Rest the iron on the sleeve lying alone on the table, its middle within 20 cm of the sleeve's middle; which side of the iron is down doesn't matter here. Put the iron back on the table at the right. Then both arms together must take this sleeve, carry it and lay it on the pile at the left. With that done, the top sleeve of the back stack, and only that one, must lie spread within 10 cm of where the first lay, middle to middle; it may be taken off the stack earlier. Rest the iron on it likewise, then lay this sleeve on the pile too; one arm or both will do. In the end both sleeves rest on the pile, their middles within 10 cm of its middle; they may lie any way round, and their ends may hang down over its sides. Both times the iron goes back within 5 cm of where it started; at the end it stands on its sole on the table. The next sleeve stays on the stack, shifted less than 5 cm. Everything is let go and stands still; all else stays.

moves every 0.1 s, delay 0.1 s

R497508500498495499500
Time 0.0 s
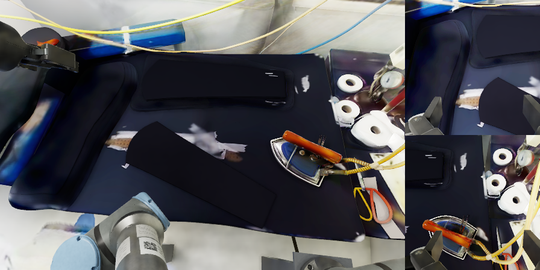C565 R604590308507589545599500485088 L421589332505587548599501489088

R493517501496491498500
R487534502492482496494
R483544503490476495494
R478554503488469494489
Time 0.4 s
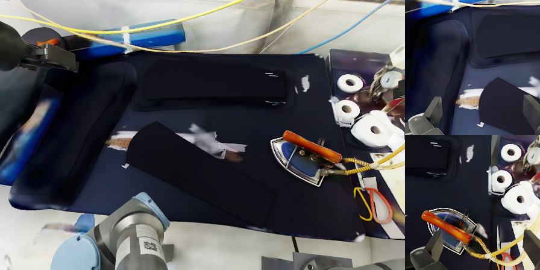C565 R601598308503591540600497500085 L421589332505587548599501489088

R477557503487468494495
R476560503487467494491
R476561503486466494495
R476560503487466494490
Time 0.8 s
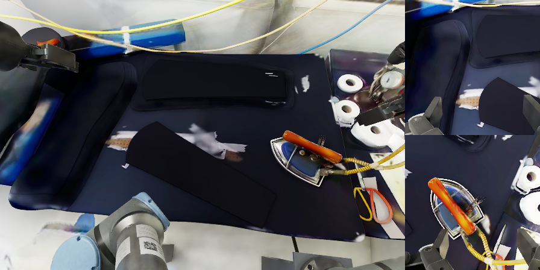C565 R593619309497597525591493540075 L421589332505587548599501489088

R476560503486466493494
R478555502488469494491
R480551502488472494500
R486536502492480496495
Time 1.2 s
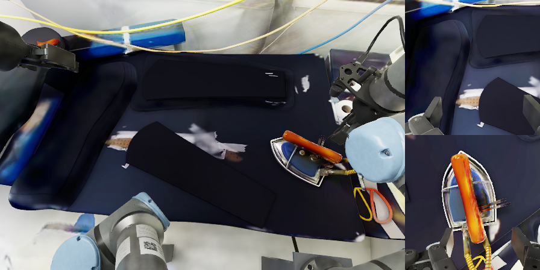C565 R584639310498600507567496574065 L421589332505587548599501489088

R490527502494485497500
R495512501497493499500
R498506500499497500500
hold
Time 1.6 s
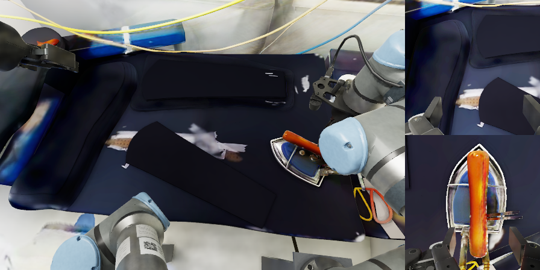C565 R581648311500600500554500584062 L421589332505587548599501489088

hold
hold
hold
R500508500
R499516500
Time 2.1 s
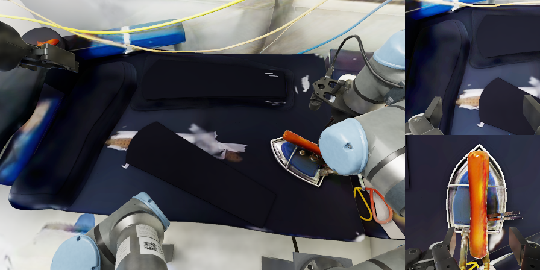C565 R581648311500600500554500584062 L421589332505587548599501489088

R499530500
R498536500
R498538500499500500492
R498534500499500500492
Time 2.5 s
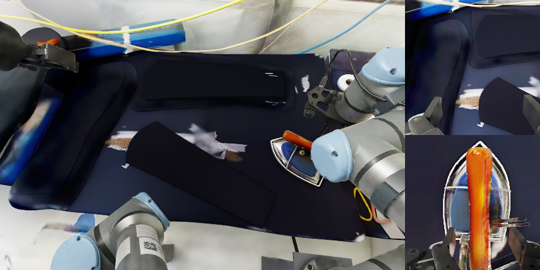C565 R581658311500600500554500584062 L421589332505587548599501489088

R499527500500500500488
R500522499500500500495
R500511500500500500460
R500504500500500499460
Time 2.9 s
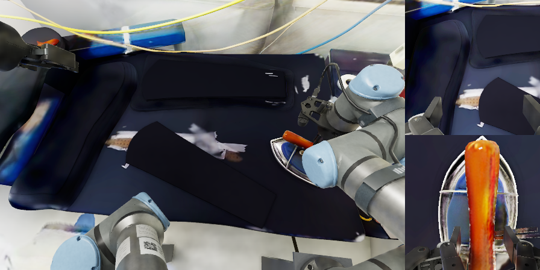C565 R580668311500600500554500584050 L421589332505587548599501489088

R500499500500500500460
R500499500500500500466
R499499500500500500468
R499499501500500500468
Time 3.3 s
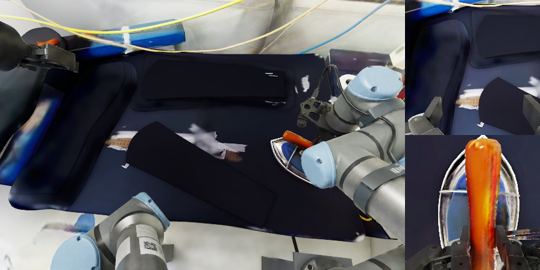C565 R581668311500600500554500584033 L421589332505587548599501489088

R499499501500500500468
hold
hold
hold
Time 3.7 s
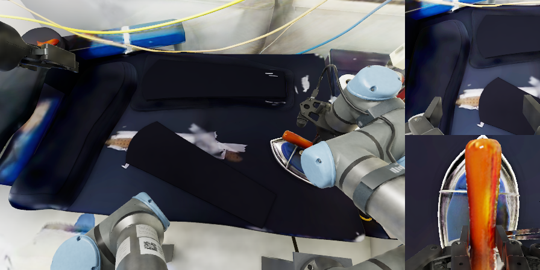C565 R580668311500600499554500584033 L421589332505587548599501489088

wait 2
R500491500
R500483500
R490471497
R481466493
R462473488
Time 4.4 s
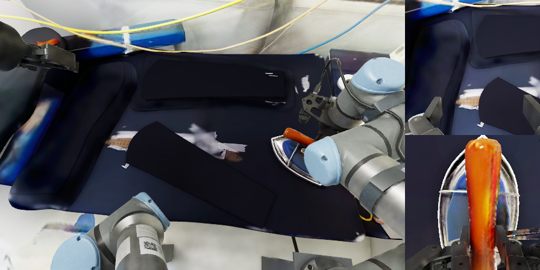C565 R579661310500600499554501584032 L421589332505587548599501489088

R453486484501499500490
R442497481
R441500478
R438501478499499500490
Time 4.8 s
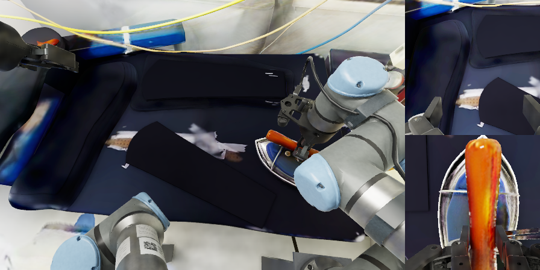C565 R561656305500600500553500585032 L421589332505587548599501489088

R439501478
R438501479500498500490
R438500479
R439500479
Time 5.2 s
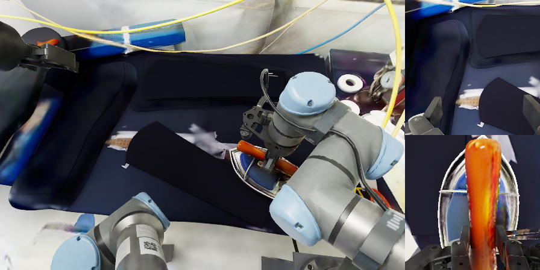C565 R539656298500600500552500585032 L421589332505587548599501489088

R441500480
R448501483500499500490
R456502486
R472513491
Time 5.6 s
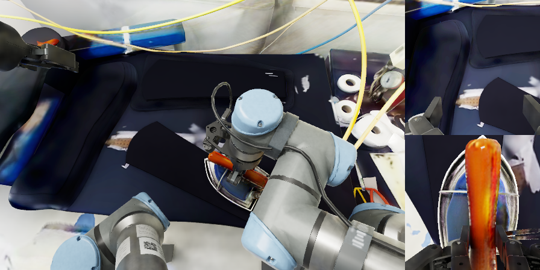C565 R519656291500600500551500586032 L421589332505587548599501489088

R482523494
R494526497
R498521498
R500514500
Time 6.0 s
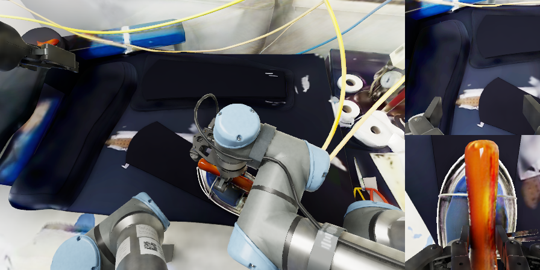C565 R513663289500600500551500586032 L421589332505587548599501489088

R501513499
R500507499500500500514
R501504499499500500514
R500501500499500500514
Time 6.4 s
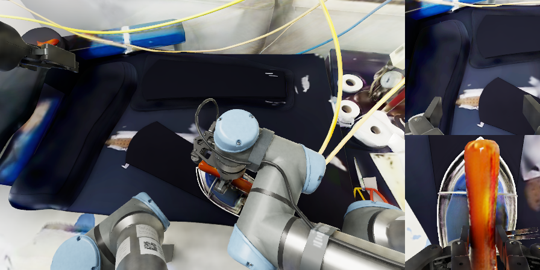C565 R513666289500600500551500586034 L421589332505587548599501489088

R501501500500499500511
R502504499
R502505499
R501505499
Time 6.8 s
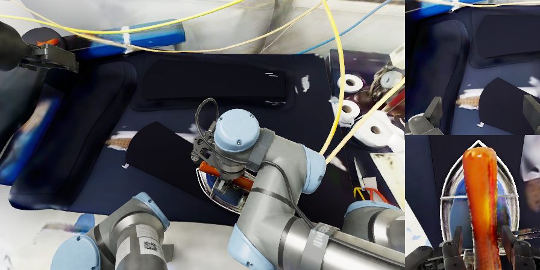C565 R512666289499600501551500586046 L421589332505587548599501489088

R501503499
R501502499
R501502499
R501502499
hold
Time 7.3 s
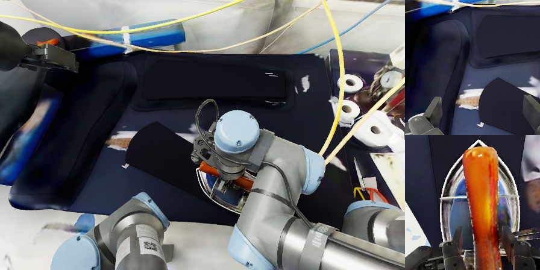C565 R513667289500600501551500586046 L421589332505587548599501489088

hold
hold
R500499500499500499460
R500498500499500500460
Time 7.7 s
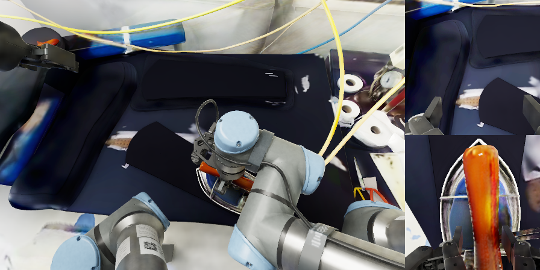C565 R513668289500600500551500586046 L421589332505587548599501489088

R500498500500500500460
R500499500500501500467
R501491501500501500467
R501482501500500500467
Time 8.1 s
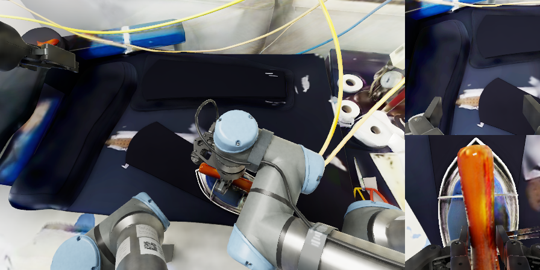C565 R513667289501600500551500586034 L421589332505587548599501489088

R511471505
R521467509
R539476516501501501490
R547487518
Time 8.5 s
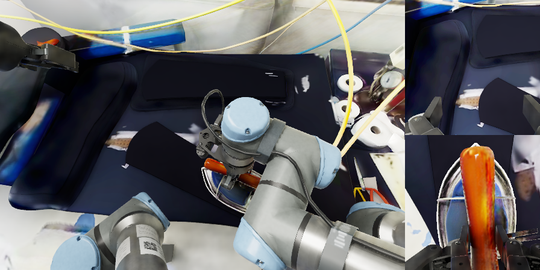C565 R519659290501600499550500586033 L421589332505587548599501489088

R557496521500502501490
R559497521
R561498522
R561499521501501500490
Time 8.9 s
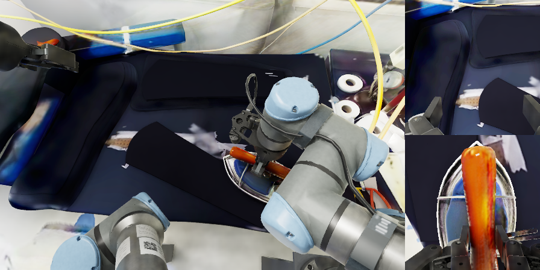C565 R539657297500600499552501586033 L421589332505587548599501489088

R561499521
R561498521
R559498521501501501490
R557497522
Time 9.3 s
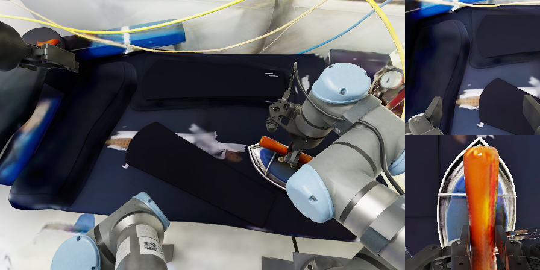C565 R561657304501600499552500585032 L421589332505587548599501489088

R549500519
R541501517500501500490
R525512511
R515521508
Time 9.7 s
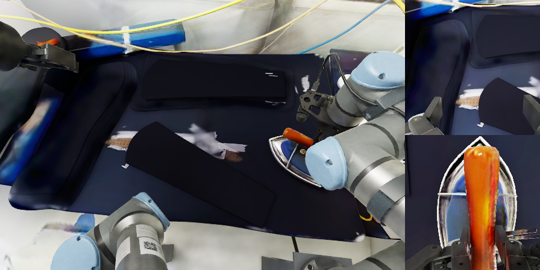C565 R578658309500600499553501585032 L421589332505587548599501489088

R505524503
R503518502
R500511501
R500510501
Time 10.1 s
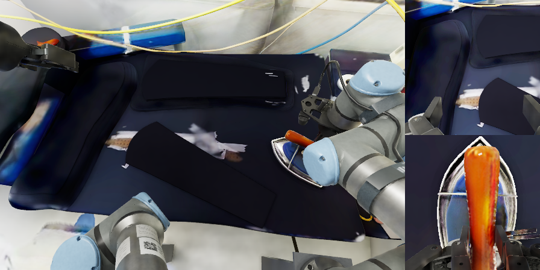C565 R580666310500600499554501584032 L421589332505587548599501489088

R500505501501500500529
R500502501501500500530
R500500500500500500530
R500500500500500500524
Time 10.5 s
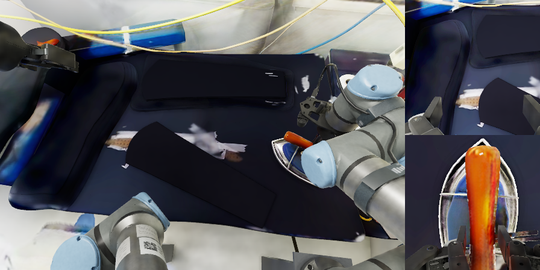C565 R580667311500600500554500584044 L421589332505587548599501489088

R500499500500500500511
hold
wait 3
R500490501 L502506501499505501500
R500480501 L504513502499511503500
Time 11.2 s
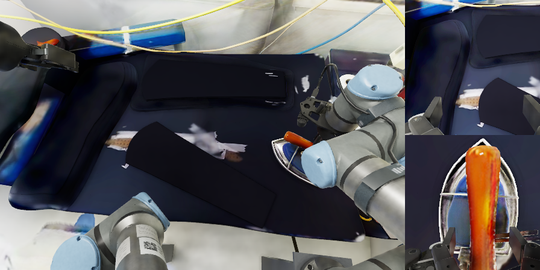C565 R580667311500600500554500584062 L421589332505587548599501489088

R491469493 L509526504497522506492
R483466485 L511534506496529508492
R466477472500501500488 L513541508495535509486
R457490465500502500488 L513543508495537510493
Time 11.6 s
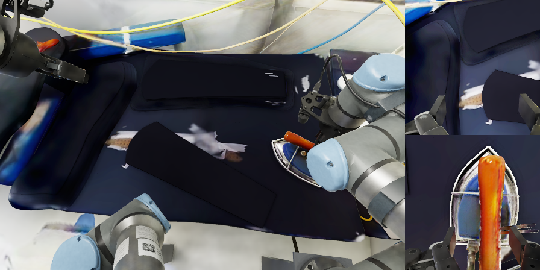C565 R576657307500600500554500584062 L424599334511590543592507462080

R447502455500502500480 L514545507495538510487
R445502453500502500490 L514545507495538510492
R448503456500501500484 L513545507495538510487
R453502460500502500492 L513544507495538510492
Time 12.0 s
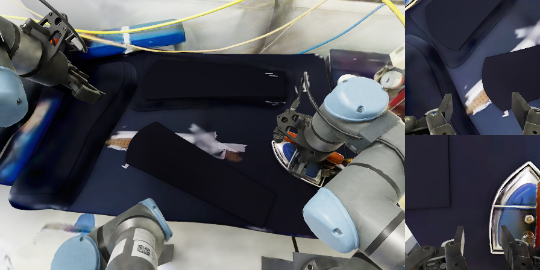C565 R558656293500600500556500583042 L429614336517594531563514424067

R466502471500501500490 L514545507495538511487
R476502478 L514545507495538510493
R490502490 L514545507495538510487
R496501495 L513544507495538510493
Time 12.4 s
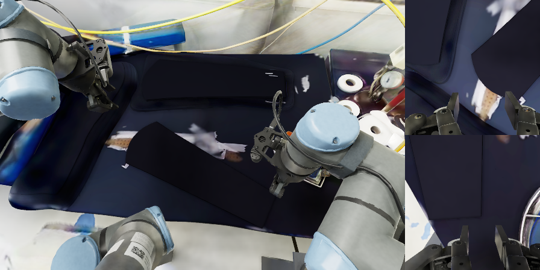C565 R545656283500600500557500582032 L434630339515597517518514403053

L513544507495538510487
L513545507495538510493
L512542506495536510488
L511539506495533509494
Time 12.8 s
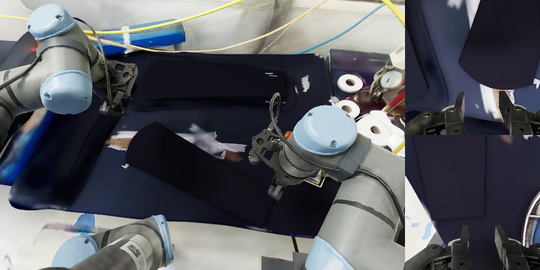C565 R545656282500600500557500582032 L439646341508600505470507405040

L508529505496525507492
L506521503497517505500
L503510501499508502500
L501505500500503501500
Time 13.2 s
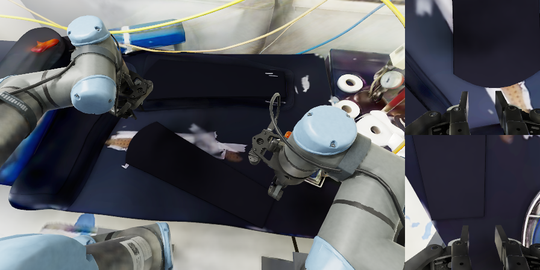C565 R545656282500600500557500582032 L441656343500600500443500418032

hold
hold
hold
hold
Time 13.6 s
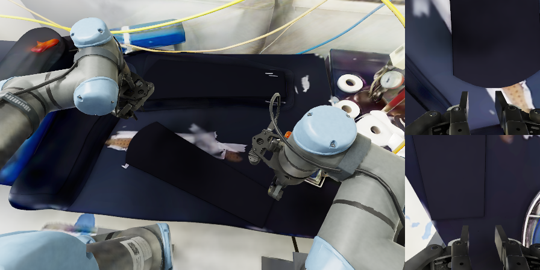C565 R545656282500600500557500582032 L441657343500600500442500418032

R496507504 L506507500
R492514508 L511514501
R483528515 L521528502
R477535520 L527536502
R471545525 L534546502500501500500
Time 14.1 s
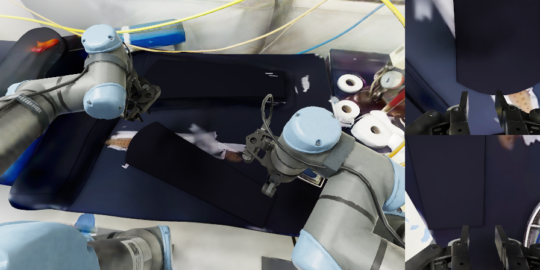C565 R541663286500600500557500582032 L446663343500600500442500418032

R469547527 L536548503
R474546523500501500500 L532546503
R479540518 L525541502
R489531510 L513533500
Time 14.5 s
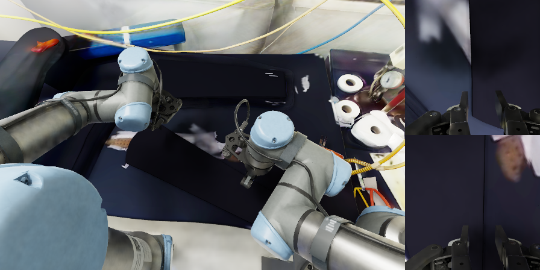C565 R531679295500600500557500582032 L458679344500600500442500419032

R495527504 L506529500
R500519500 L501520500
R500515500 L500515500
R500507500500500500469 L500507499499501500468
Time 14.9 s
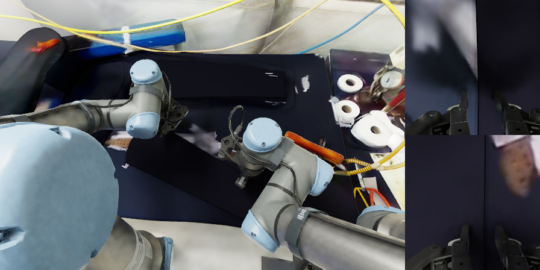C565 R529688297500600500557500582032 L461688344500600500442500419032

R500503500500500500469 L500503499499501500468
R500500500500500500469 L500501500500501500469
R499500500500500500483 L500500501500500500484
R499500500500500500492 L500500501500500500492
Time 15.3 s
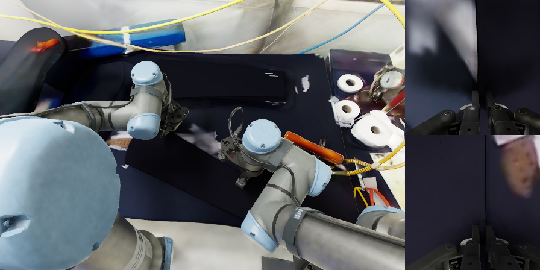C565 R529689297500600500557500582009 L461690344500600500441500419009

R500500500500500500492 L500500500500500500492
R500499500500500500492 L500501501500500500492
L500501500
L500500500
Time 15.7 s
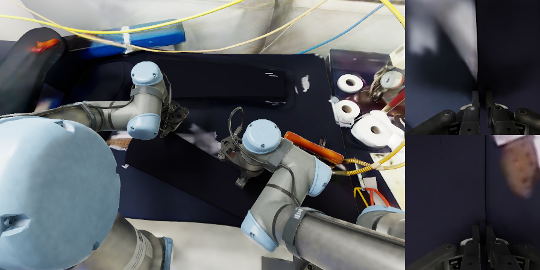C565 R529689297500600500558500582009 L461690344500600500441500419009

hold
R499489502500499500492 L498489500500499500492
R499479504501498500492 L496478499500498500492
R498457508502496499492 L493456499501496500492
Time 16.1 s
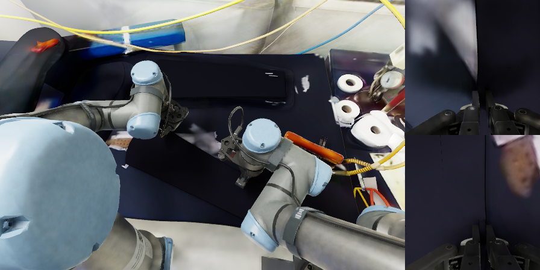C565 R529687297500600500557500582009 L460688344500600499441499419009

R499443510502496499492 L491443498501495500492
R497429512502494499492 L488429498501494500492
R496426513503494499492 L487427497500493500492
R491428519504490498492 L478428493500490500492
